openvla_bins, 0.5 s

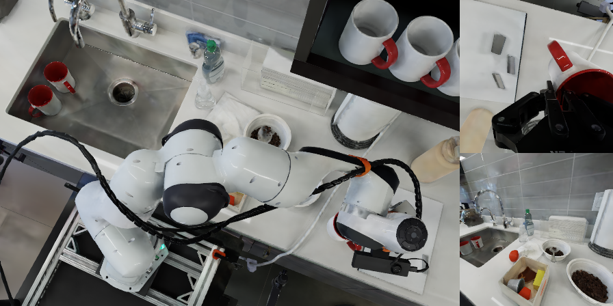R 370 210 1220, 0 14 99, -98 -18 2, 7. Camera 1401, 0 -29 -96

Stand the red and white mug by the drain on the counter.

127 138 160 127 128 128 0
